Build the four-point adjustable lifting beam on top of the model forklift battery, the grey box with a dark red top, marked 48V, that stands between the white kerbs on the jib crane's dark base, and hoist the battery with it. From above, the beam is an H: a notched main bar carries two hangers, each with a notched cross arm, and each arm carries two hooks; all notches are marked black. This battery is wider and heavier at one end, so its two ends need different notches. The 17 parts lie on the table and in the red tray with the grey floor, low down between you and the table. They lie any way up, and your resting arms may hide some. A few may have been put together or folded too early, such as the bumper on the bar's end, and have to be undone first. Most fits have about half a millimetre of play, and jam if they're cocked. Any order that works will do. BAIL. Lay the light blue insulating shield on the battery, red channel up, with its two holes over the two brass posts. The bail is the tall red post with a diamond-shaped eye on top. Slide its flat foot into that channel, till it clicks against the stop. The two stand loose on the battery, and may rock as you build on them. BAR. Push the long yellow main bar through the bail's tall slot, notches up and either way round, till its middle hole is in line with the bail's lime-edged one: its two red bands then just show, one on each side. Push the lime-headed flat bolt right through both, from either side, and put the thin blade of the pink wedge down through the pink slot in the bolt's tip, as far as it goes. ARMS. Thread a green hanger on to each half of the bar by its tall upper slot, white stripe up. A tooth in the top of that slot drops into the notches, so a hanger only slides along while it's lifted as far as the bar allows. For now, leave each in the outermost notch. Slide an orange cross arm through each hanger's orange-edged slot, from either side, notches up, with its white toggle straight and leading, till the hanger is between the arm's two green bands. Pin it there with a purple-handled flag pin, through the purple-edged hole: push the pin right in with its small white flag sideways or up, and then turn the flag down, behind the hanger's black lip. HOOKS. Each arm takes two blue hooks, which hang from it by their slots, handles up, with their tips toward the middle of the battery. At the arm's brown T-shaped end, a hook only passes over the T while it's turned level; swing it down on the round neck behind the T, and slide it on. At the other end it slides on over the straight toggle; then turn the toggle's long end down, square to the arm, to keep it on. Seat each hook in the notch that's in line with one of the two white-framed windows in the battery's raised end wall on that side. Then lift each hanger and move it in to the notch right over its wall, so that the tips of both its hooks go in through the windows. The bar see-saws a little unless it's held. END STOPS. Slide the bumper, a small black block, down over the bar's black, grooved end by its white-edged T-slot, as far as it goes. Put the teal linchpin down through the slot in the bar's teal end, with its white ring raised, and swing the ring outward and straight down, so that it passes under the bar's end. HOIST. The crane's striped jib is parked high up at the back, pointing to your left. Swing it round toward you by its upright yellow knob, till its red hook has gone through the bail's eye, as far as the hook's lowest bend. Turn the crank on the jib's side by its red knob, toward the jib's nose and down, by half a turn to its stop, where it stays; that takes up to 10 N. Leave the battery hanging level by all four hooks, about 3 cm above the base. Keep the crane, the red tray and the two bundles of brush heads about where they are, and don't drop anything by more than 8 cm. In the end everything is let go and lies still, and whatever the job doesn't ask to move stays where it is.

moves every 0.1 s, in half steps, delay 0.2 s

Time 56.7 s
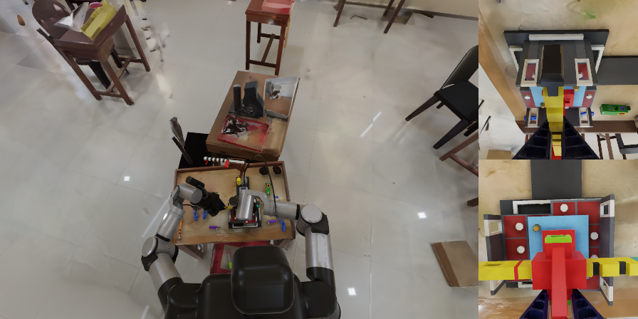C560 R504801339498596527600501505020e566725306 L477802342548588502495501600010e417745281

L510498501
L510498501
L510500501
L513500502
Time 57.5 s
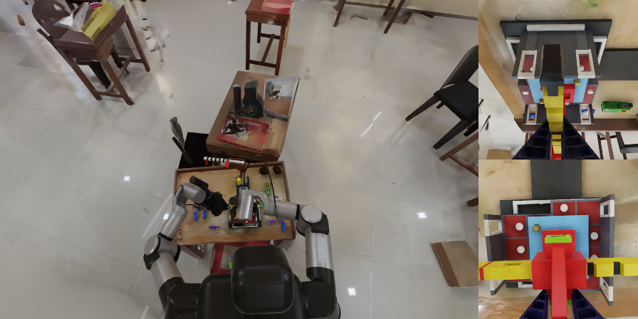C560 R504801339498596527600501505020e566725306 L482802342548588502495501600010e419746282

L507500500
L508498502
L512498500
L513500502
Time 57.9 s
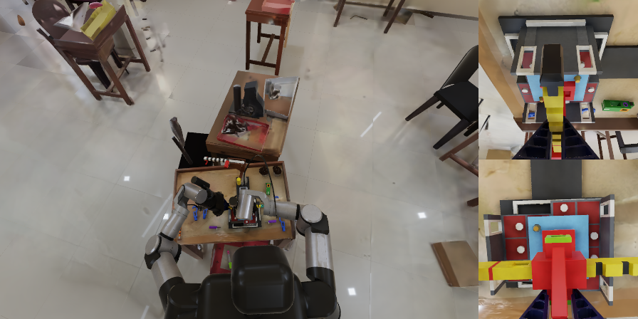C560 R504801339498596527600501505020e566725306 L483802342548588502495501600010e420746282

L510500501
L512500500
L512500500
L513498502
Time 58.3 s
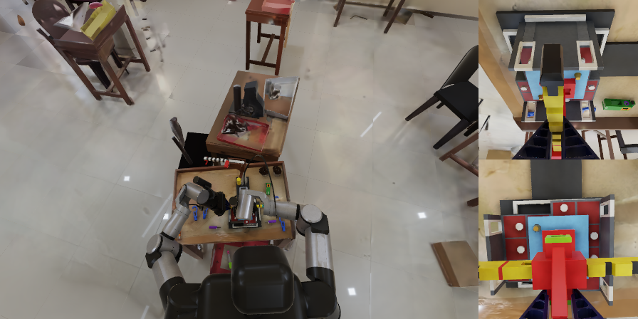C560 R504801339498596527600501505020e566725306 L485802342548588502495501600010e421746283

L510498501
L510500501
L510500501
L512500500
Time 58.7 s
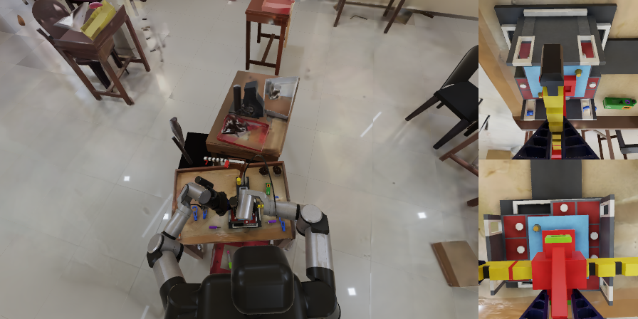C560 R504801339498596527600501505020e566725306 L487802343548588502495501600010e422746283

L508500502
L510498501
L510500501
L513500502
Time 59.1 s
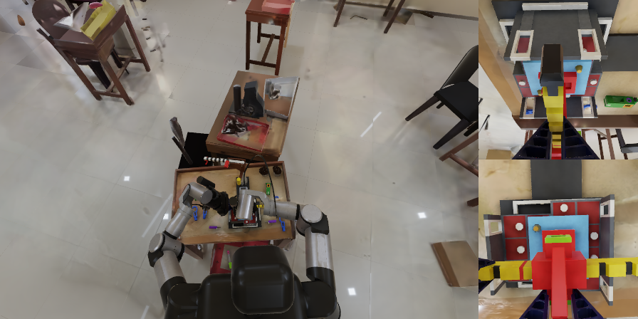C560 R504801339498596527600501505020e566725306 L489802343548588502495501600010e423746284

L510500501
hold
hold
hold
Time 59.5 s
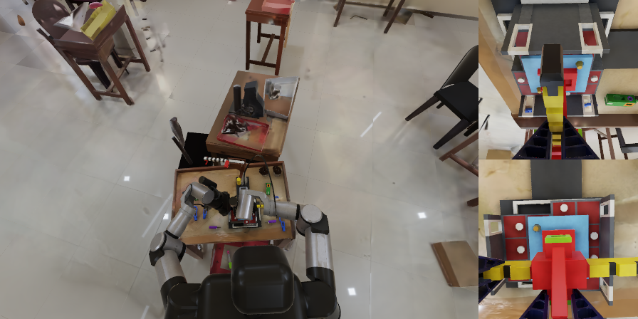C560 R504801339498596527600501505020e566725306 L491802343548588502495501600010e424746284

hold
L500500500500500500514
L500500500500500500513
L500500500500500500511
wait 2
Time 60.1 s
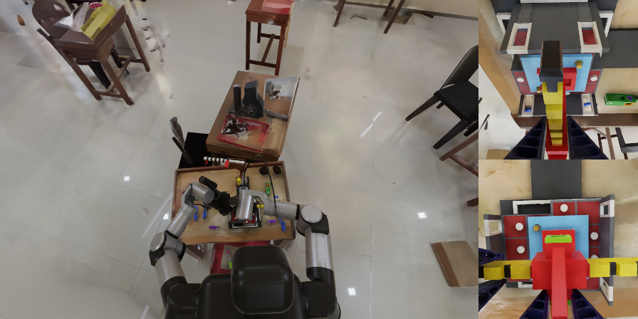C560 R504801339498596527600501505020e566725306 L491802343548588502495500600021e424746285

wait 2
L490484499
L483468498
L471446503
L468432500
